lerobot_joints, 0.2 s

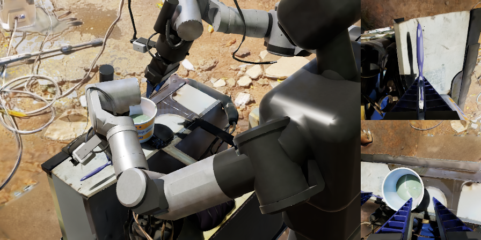R joints -85 -25 47 -64 -61 82 -49, 539 1 125, 37 21 -91, 21 -97 -14, 44. L joints -50 35 -17 -83 42 99 -24, 485 214 33, 20 0 -98, 98 -7 20, 9. Camera -329 793 1063, 51 -54 -67, -72 -69 0
{"right_j1.pos": -84.7, "right_j2.pos": -25.5, "right_j3.pos": 46.9, "right_j4.pos": -64.4, "right_j5.pos": -61.1, "right_j6.pos": 81.8, "right_j7.pos": -49.2, "right_grip.pos": 43, "left_j1.pos": -49.9, "left_j2.pos": 35.1, "left_j3.pos": -17.5, "left_j4.pos": -83.0, "left_j5.pos": 42.4, "left_j6.pos": 99.0, "left_j7.pos": -23.9, "left_grip.pos": 9}

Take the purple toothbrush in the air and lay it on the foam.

{"right_j1.pos": -84.6, "right_j2.pos": -24.8, "right_j3.pos": 47.9, "right_j4.pos": -64.4, "right_j5.pos": -60.0, "right_j6.pos": 81.6, "right_j7.pos": -48.5, "right_grip.pos": 43, "left_j1.pos": -51.4, "left_j2.pos": 34.8, "left_j3.pos": -19.7, "left_j4.pos": -78.7, "left_j5.pos": 43.5, "left_j6.pos": 96.9, "left_j7.pos": -27.3, "left_grip.pos": 0}
